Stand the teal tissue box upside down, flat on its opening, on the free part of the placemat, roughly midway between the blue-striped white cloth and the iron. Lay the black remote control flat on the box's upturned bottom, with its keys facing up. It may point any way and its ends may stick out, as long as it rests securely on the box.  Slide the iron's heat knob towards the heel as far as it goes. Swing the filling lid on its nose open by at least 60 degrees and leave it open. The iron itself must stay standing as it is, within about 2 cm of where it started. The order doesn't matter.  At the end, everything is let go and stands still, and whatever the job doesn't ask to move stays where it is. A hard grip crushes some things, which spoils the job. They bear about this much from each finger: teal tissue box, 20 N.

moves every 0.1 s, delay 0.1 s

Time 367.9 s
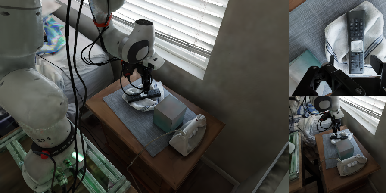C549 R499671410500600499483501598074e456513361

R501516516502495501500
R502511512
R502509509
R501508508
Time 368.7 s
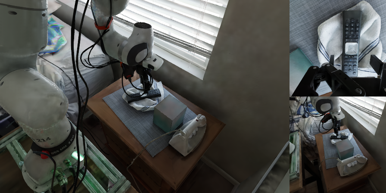C549 R499674414500600501478500598074e458516364

R501504502
hold
hold
R499498500
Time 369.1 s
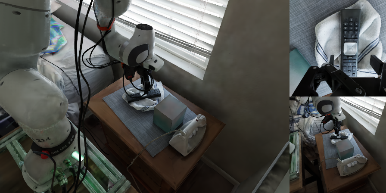C549 R500675414500600501478499598074e459517365

R499498499
R499498499
R499498499
R499498499
R499498499
R499498499
R499498499
R499498499
R499498499
R499498499
R499498499
R499498499
R498498498
R498499498
R498500498
R498500498
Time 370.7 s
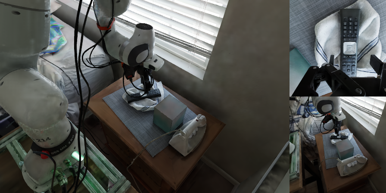C549 R500675414500600501478499598074e459517365

hold
hold
hold
hold
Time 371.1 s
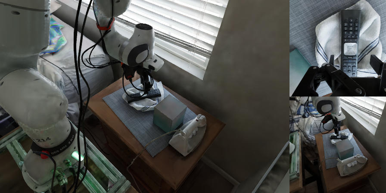C549 R499675414500600501478499598074e459517365

hold
R499512501
R498522501
R497529502
R498533503
R501530506
R503528508
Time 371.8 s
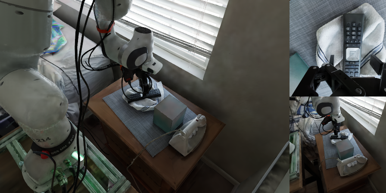C549 R497680412498600499478501598074e460519367

R505525510
R506523510
R506522510
R506521510
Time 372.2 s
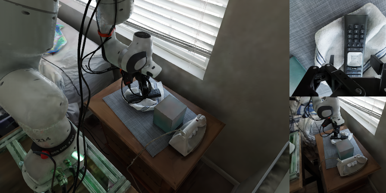C549 R497684412498600499478501598074e462522369

R506521510
R506521509
R506518509
R506515509
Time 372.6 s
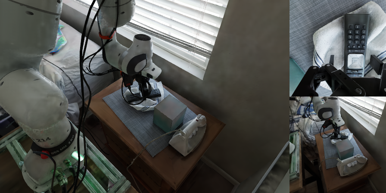C549 R497687412498600499478501598074e463524371

R506513509501501499460
R506511509501501499460
R504510507501501499460
R503508505501501499466
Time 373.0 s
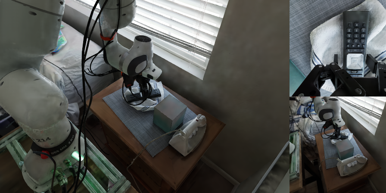C549 R498689414499600500479500598050e464526372

R501505502500500499477
R501503501500500500480
R500502501500500500480
R500502501500500500480
R500502501
R500502501
R500502501
R501502501
R500502501
R500502501
R500502501
R500502501
R500502501
R500502501
R500502501
R500502501
R500498501
R501494501
R502481499
R502467498
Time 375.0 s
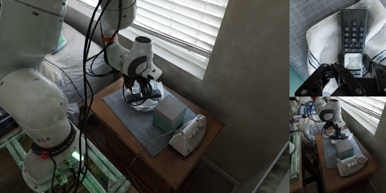C549 R498689415499600500479500598046e464526372

R504448494
R505431489
R506421481
R506417473
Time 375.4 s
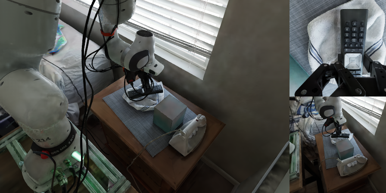C549 R502679417500600501480499598046e461520367

R509425462
R513435454
R520450444
R526461437
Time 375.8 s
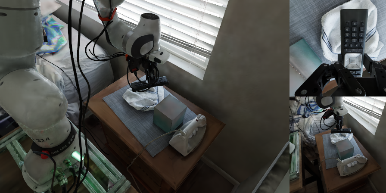C549 R508661410500600502480499598046e456510356

R530471434
R532476433
R532482434
R532485436
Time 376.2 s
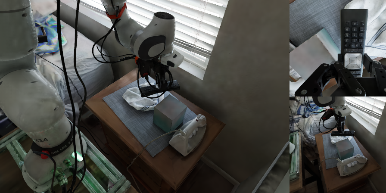C549 R521656394501600501480499598046e456507348

R525489445
R519492454
R510492467
R505493477
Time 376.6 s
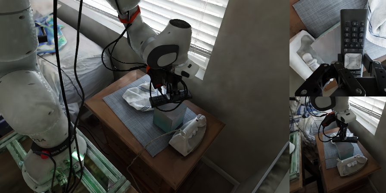C549 R530656380501600500480500598046e458507344

R500493486
R497493490
R496493492
R496493492
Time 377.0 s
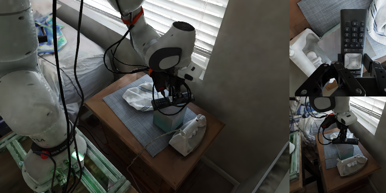C549 R531656378501600500480500598046e459507343

R496493492
R496493492
R497493493
R498493495
R499493498
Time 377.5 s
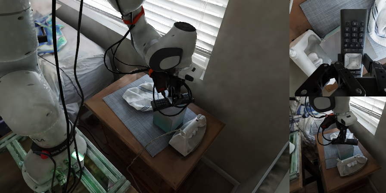C549 R530655376499600500479500598046e458506343

R498495500
R498498500
R498501500
R498502500
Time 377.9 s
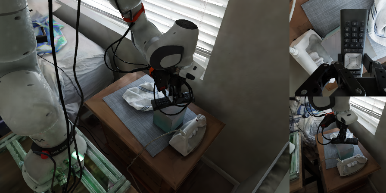C549 R531653376499600500479500598046e457506342

R498503499
R498502500
R499502500
hold
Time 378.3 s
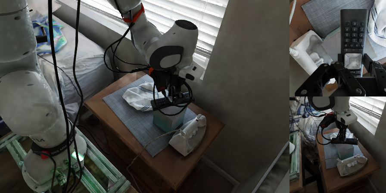C549 R530654376499600500479500598046e457506342

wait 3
R500506502
R500511503
R500514504
R501516504
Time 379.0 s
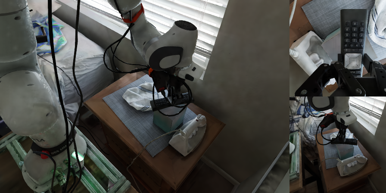C549 R529655376498600500479500598046e458506342

R501515505
R502515504
R503515504
R503515504
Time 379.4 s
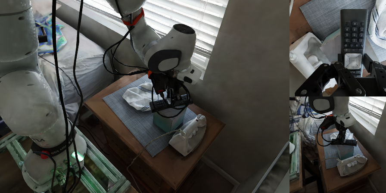C549 R529658376498600500479500598046e459507344

R504512504
R504509504
R504507504
R505505504501500499526
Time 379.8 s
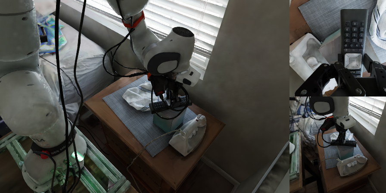C549 R528660376498600500479500598046e461508345

R505505504501500499526
R505505503500500499526
R503505501500500500517
R503504500500500500507
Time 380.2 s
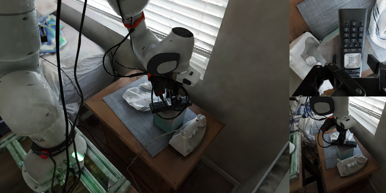C549 R529660377499600500479499598072e461508345

R502502500
hold
hold
hold
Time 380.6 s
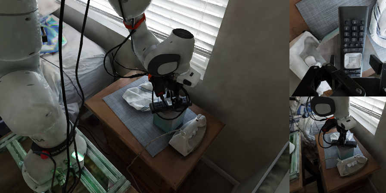C549 R530661377499600500479500598072e462509346

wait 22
R499495499
R499490500
R504481498501499501500
R508473495502498501500
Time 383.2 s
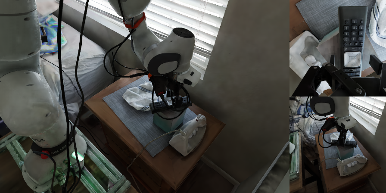C549 R530659377499600501479499598072e461508344

R519471488505495503500
R529472483508493505500
R541480479512490507488
R549489477515487509488
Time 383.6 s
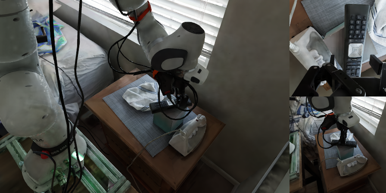C549 R535651373495600508473491596069e460506339

R554499478517485510478
R557508479518484511488
R559516480519483511476
R560522481519483512487
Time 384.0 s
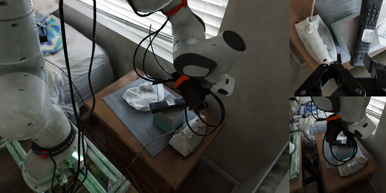C549 R548646364483595526461470587047e468510334

R560526482519484512476
R559529483518484511485
R553536485517485511478
R547542486516486510486
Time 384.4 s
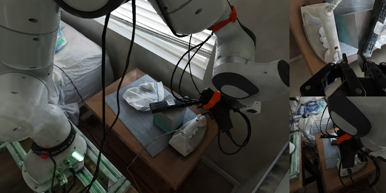C549 R561649357468586539452449572020e484521329

R538551488514487509485
R531558490513488509493
R524557493510491508490
R519553494508493507500
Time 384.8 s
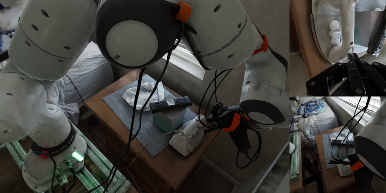C549 R568660353456576547449436557005e497538324

R516543495505495505494
R513533496502496503500
R511522497500497502500
R508515498
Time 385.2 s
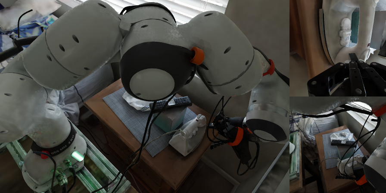C549 R570669353452572550448431550000e503549322

R506512497
R504512496498499502500
R502513495497500502500
R502514495497500502500
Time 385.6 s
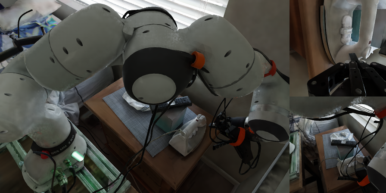C549 R571668353452572550448430549000e504552322

R501514495497500502500
R501510496497500502500
R501505496497500501500
R501501497
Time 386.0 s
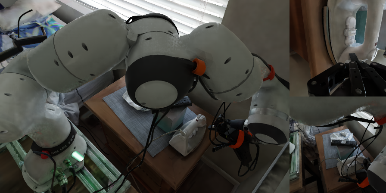C549 R571672353451572549449430550000e505554322

R501497499
R500496500
R499497500
R498498501
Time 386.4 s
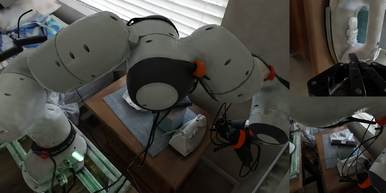C549 R572672352451572548449431551000e505555322

R497499501
R497499501
R497499501
R497499501
R497499500
R498499500
R498498499
R498498499
R499499499
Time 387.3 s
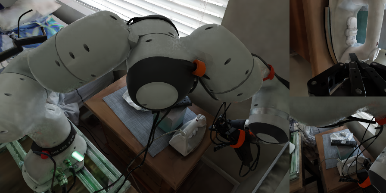C549 R572672352450572548449431551000e505555322

hold
hold
hold
hold
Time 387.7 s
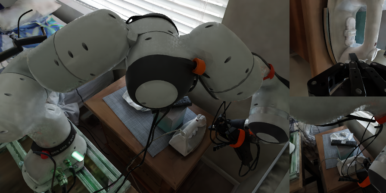C549 R571671352450572548449431551000e505554322

R501501499
R494508502
R486515506
R479520509
R475523513501501499500
R478519514
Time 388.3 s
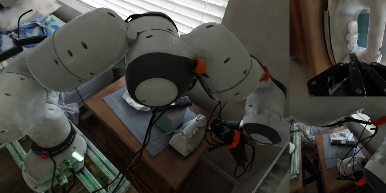C549 R566677353450573547450431553000e505553323

R482515514
R488509514503501499500
R492507514503501499500
R494503510504502498500
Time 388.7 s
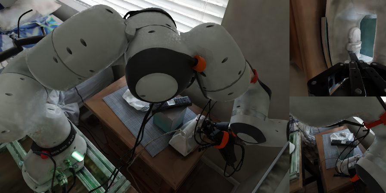C549 R561682355449573546450432553000e504552324

R494501505504502498500
R493499501504502498500
R492498498504502499500
R491498496504502499500
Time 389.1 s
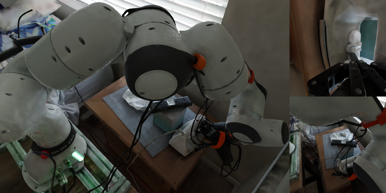C549 R558682355449573546449432553000e504551324

R492498495504502499500
R493498496504502499500
R494498497503502499500
R494498497503502499500
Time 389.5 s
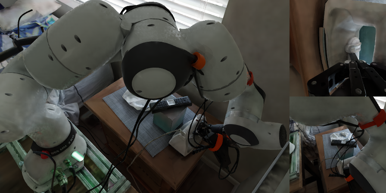C549 R556682352449573546450432553000e503549323

R495498497503502498500
R495498498504502499500
R497499499504502499500
R498499500504501499500
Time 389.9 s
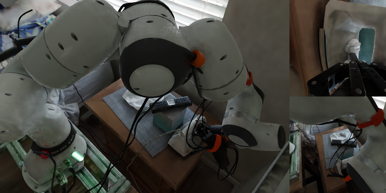C549 R555682351450573546449432553000e503548323

R499500501503501499500
R506496501503501499500
R511492502503502499500
R524485502503502499500
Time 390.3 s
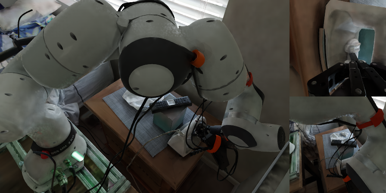C549 R555682351450573546449432553000e502547322

R535478504503501500500
R544480512503501500500
R545485518
R537496519
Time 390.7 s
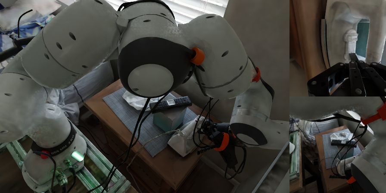C549 R564674352452574548448433552000e503548322

R530506522501501503500
R525511523501501503500
R523512522501500503500
R521510520
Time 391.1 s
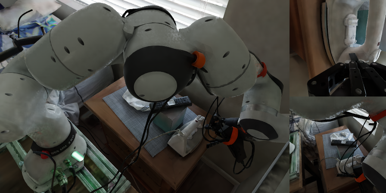C549 R570674357452574548448433552000e504552324

R519508517
R515507515
R511507514
R508507515
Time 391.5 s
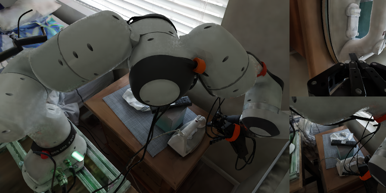C549 R573676360452574548448432552000e506556325

R506507515
R506506514
R506505511
R507504509
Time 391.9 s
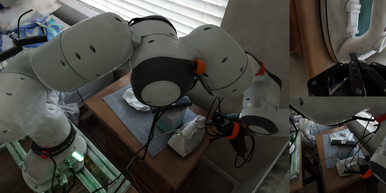C549 R572676362451573548448432552000e506558326

R507504507
R507504507
R506504507
R506504507
R507504506
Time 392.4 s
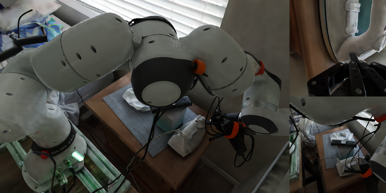C549 R572677363451573548449431552000e506559326

R509501504
R509498502
R508495500
R505495500
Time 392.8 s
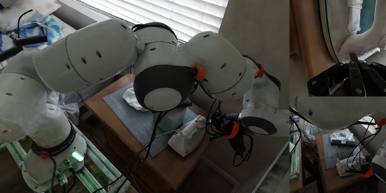C549 R574678364450572548450431552000e507562326

R502496499
R499498499
R498500499
R497500499
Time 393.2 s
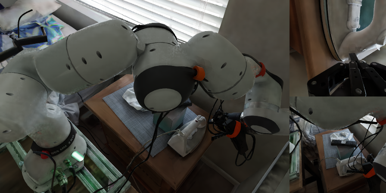C549 R574678364451572548450431552000e507562326

R497500499
R497500499
R497500500
R497500500
R498500500
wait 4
R497499500500501499500
R495499500500502499500
R493500501500503499500
